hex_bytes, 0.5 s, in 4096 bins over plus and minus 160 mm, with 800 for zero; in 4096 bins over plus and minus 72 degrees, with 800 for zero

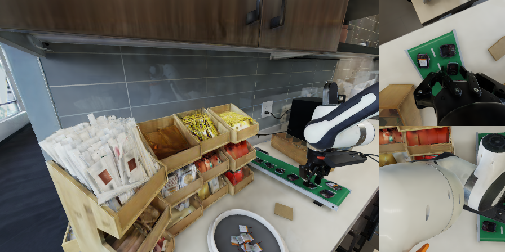R 516 470 548, 1 100 -2, -98 1 -18, 54. Camera 528, -1 32 95, 100 4 0

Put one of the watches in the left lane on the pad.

80280280A80080080062B
